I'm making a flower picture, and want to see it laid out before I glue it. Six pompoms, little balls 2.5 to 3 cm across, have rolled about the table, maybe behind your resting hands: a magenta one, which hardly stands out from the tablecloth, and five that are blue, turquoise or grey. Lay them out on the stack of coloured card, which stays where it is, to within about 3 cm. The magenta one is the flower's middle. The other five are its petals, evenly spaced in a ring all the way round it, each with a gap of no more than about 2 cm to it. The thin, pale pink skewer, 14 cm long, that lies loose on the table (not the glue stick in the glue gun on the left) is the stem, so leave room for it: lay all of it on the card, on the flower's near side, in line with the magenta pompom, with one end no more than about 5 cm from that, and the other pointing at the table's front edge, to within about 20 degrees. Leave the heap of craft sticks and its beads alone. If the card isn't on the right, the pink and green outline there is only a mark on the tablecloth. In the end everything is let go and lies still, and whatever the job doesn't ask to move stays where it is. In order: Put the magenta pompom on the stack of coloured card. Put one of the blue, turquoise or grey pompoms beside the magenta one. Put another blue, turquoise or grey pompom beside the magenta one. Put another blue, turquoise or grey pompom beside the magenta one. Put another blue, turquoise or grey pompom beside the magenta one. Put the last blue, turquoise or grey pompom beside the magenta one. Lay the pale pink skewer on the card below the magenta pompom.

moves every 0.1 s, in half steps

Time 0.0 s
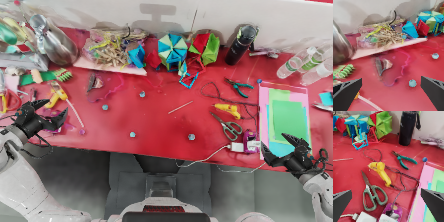C574 R606687277472557577594498535089e601619158 L402687309533558575591500459090e425676202

L498500500e494498496
L494502502498502504500e479488485
L490506503497502510500e458476472
L488512501493504514500e442462461
L494522496489506515500e427446456
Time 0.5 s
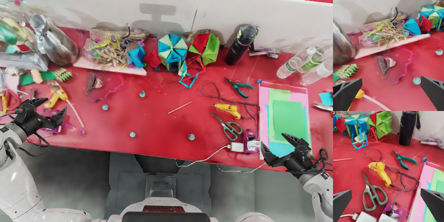C574 R606687277472557577594498535089e601619158 L401687311531561573590505458090e416671197

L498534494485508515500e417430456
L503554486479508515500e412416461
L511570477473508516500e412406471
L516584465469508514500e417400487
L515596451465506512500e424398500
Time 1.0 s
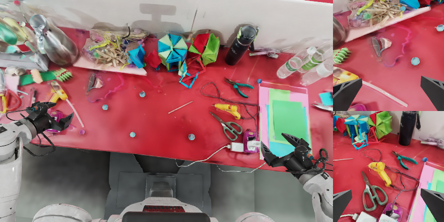C574 R606687277472557577594498535089e601619158 L403701307526576559588507452090e396650190

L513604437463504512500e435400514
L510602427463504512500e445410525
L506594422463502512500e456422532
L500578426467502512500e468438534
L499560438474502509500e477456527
